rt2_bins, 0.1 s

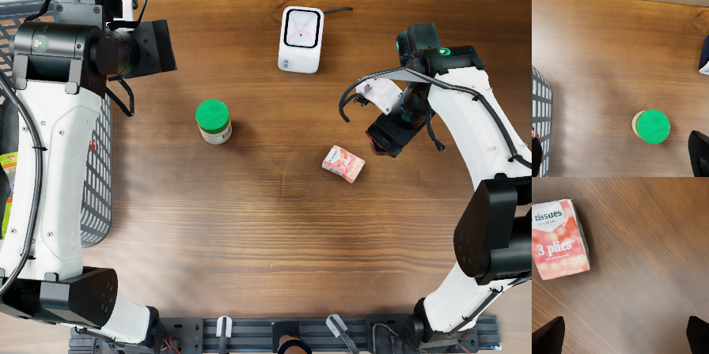R 360 -209 113, 2 6 -100, 74 -68 -3, 81. L 415 221 317, 56 1 -83, 8 -100 4, 88. Camera 30 29 904, 30 0 -95, -2 -100 -1

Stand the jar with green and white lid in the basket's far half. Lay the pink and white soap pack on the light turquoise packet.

0 126 135 128 127 127 132 52 129 120 118 129 132 124 31
